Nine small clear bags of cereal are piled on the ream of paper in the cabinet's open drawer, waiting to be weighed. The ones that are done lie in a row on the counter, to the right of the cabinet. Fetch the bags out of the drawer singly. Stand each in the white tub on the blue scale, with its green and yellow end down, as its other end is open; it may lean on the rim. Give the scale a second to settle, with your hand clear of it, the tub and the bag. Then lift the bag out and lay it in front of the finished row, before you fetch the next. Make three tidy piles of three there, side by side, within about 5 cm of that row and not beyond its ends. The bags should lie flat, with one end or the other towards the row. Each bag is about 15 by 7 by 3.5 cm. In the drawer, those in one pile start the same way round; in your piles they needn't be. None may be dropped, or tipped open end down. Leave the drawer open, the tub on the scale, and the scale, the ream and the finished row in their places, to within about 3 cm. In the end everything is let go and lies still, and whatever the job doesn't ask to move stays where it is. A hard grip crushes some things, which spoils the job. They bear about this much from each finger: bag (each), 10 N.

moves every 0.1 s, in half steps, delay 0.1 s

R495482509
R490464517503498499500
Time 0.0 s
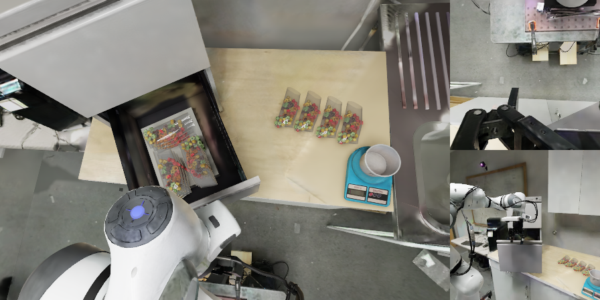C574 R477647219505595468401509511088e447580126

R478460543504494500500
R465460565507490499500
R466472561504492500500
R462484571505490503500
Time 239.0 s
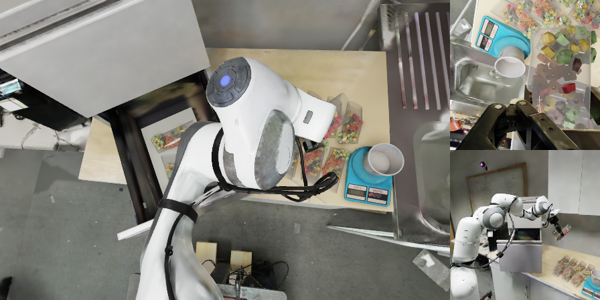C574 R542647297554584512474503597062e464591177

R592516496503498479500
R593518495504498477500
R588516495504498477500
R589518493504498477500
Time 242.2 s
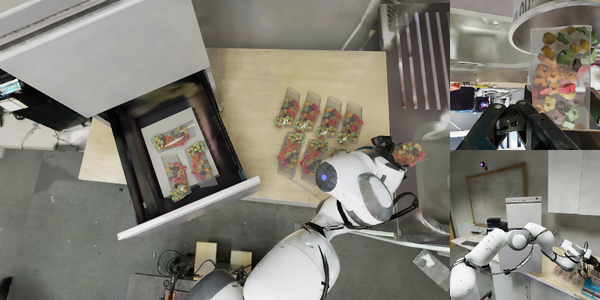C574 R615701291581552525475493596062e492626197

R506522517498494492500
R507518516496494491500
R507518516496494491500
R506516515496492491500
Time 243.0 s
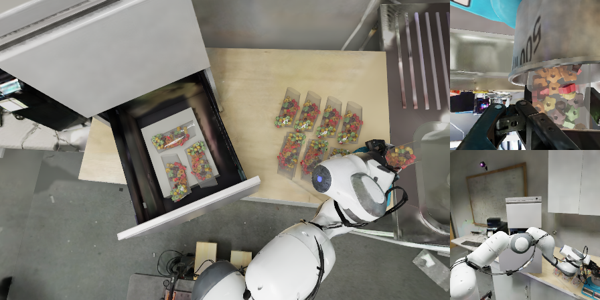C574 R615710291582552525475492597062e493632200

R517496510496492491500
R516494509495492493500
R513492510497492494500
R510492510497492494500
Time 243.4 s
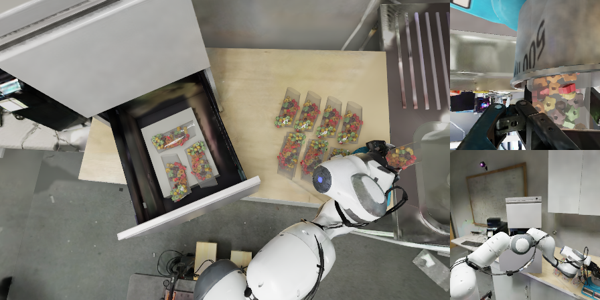C574 R617711291582551525475492596062e494634200

R508490511497492494500
R505490512497494494500
R505490512497494494500
R504492509497494494500
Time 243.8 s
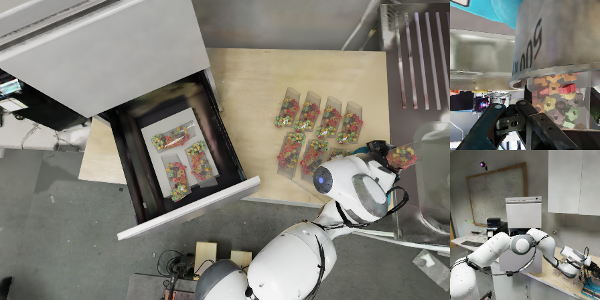C574 R617710291582551526474493596062e494634200

R503494506496496495500
R503496504
hold
hold
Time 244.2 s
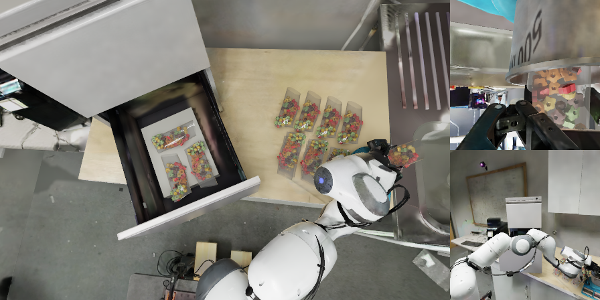C574 R618709292583549527472494596062e494635200

hold
hold
hold
R499500497498500499526
R499500497500500500526
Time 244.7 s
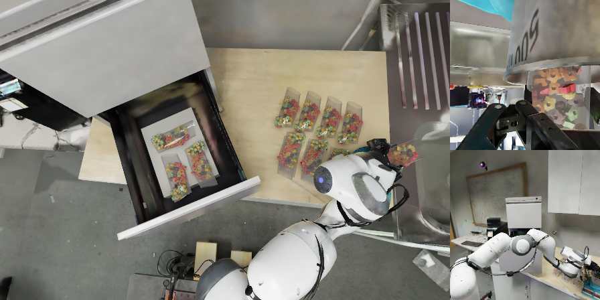C574 R618709292583549528471494596064e494635200

R499500497500500500524
R497502496500500500514
R497502498500500500505
R497502498
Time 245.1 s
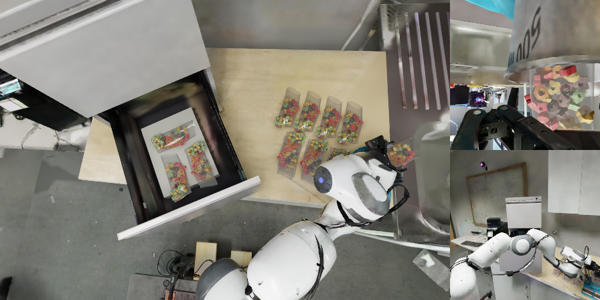C574 R618709292583549527471495596088e494635200

R490498497
R483494493
R475486488
R467480486
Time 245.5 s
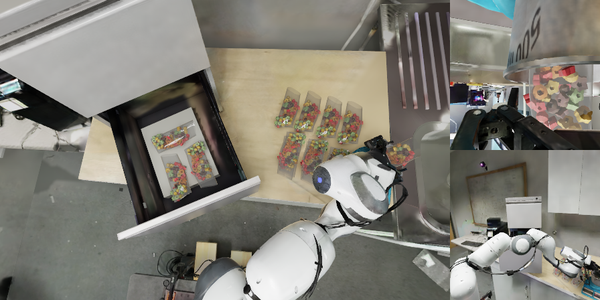C574 R617709292583548527471496596088e493634201

R458470481
R451464477503502506500
R448454478486504508500
R449448480472504509500
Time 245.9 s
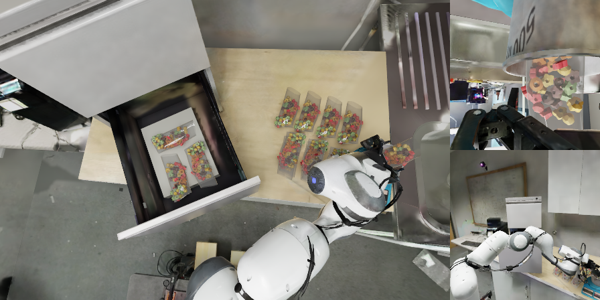C574 R613705292584548527470497596088e489629201

R448442482457506510500
R446444486449504513500
R456464484422478504500
R469482482398450498500
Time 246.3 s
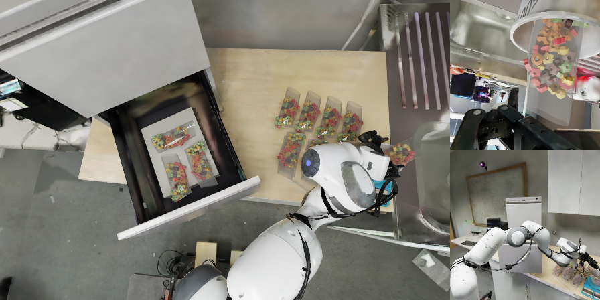C574 R608696292584552514471522593088e487623199

R482500479380430492500
R492506477378424493500
R495504481409442495500
R492498486405438493500
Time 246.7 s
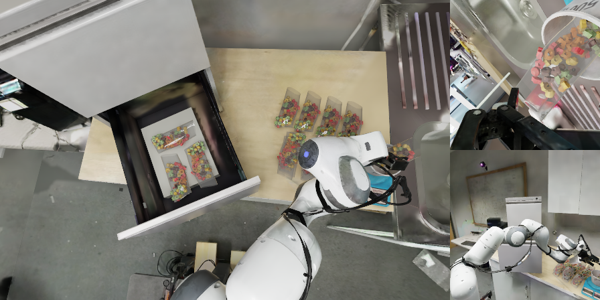C574 R607696291582555512447567552088e487621198

R490492490394430488500
R489490491379420487500
R492490491377418486500
R492490491407438489500
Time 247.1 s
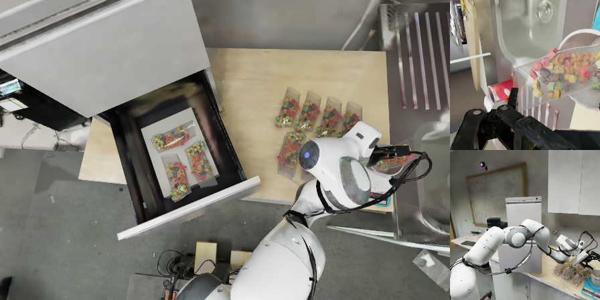C574 R606697291582556512446583488088e489620197

R494490490405436490500
R494490490394430488500
R493490492383422487500
R493488492409440490500
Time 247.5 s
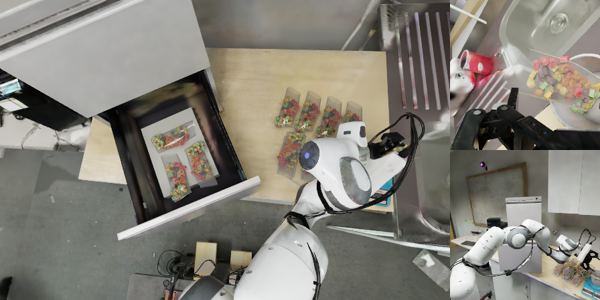C574 R606697291582556512466565432088e490620196

R493488492406436488500
R497496494421448490500
R499504493435456493500
R501510494452468496500
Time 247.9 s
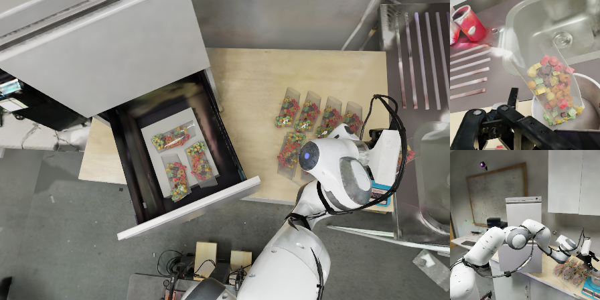C574 R607697291582555512493531405088e491620195

R503514495460474498500
R504516497469480498500
R504518500470482499500
R506518501471482498500
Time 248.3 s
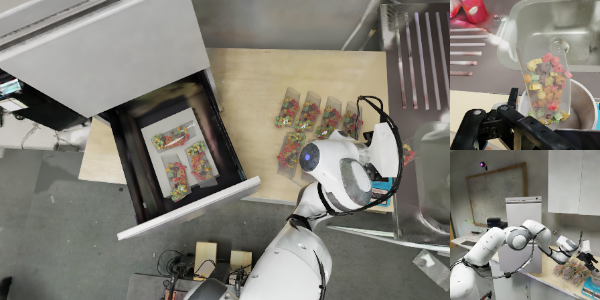C574 R607699290582556511506512401088e491621195

R507514504475482500500
R509508505484488500500
R508502507493494501500
R508498507
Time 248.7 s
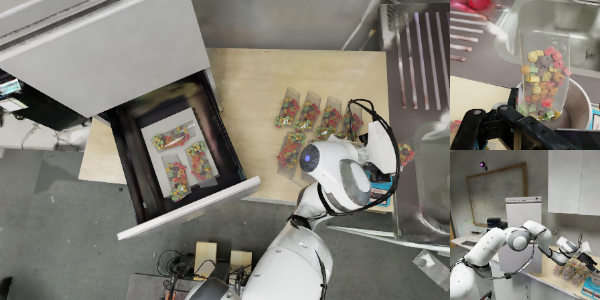C574 R607701289582556511512501401088e492622195

R505498507
R505498507
R505498507
R504498505
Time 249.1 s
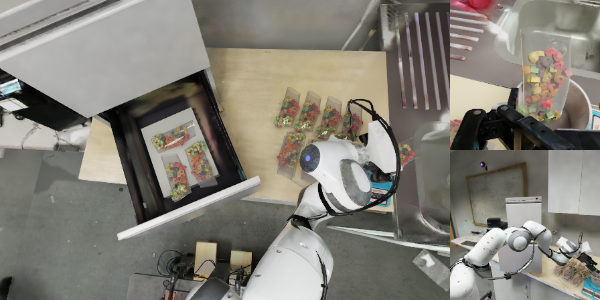C574 R607701290582556512513501401088e492622195

R505500503
hold
hold
hold
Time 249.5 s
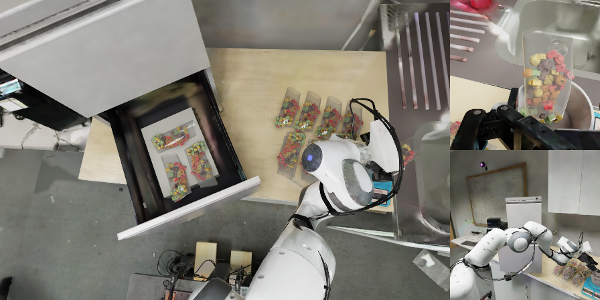C574 R608701290582557512513502401088e493622194

hold
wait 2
R502502501499492497500
R504504500498484495500
R508508502498476495500
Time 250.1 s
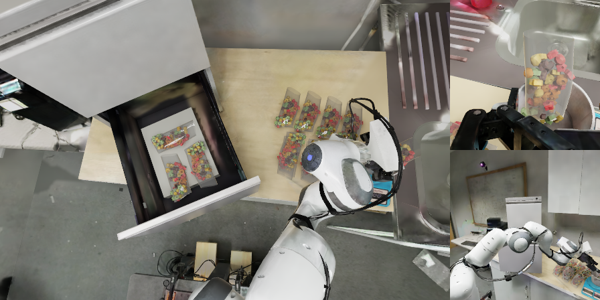C574 R608701291582556513515500401088e494623194

R509512500500472496500
R521522500502480497500
R530528503504488500500
R534532510506494501500
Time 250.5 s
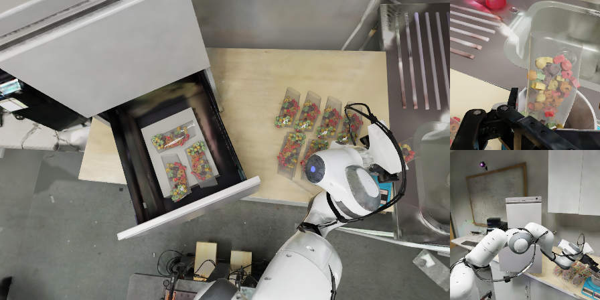C574 R612703290582554520525498403088e496625194

R533528519504496500500
R531526522
R520518521
R517514519505496503500
